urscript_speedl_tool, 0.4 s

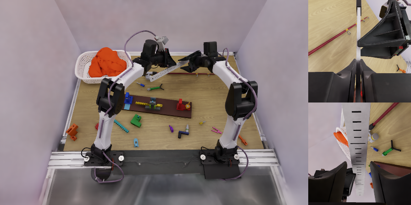R 167 753 687, -53 61 59, 30 79 -53, 43. L 117 736 677, 83 31 46, 54 -60 -59, 8. Camera 938, 0 87 49, 100 -1 0

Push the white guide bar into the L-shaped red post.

speedl(in_tool([0.010, -0.003, -0.018, 0.01, 0.00, 0.00]), a=5) # right
rq_move(126) # right
speedl(in_tool([-0.001, -0.001, 0.001, 0.00, 0.00, 0.00]), a=5) # left
rq_move(255) # left
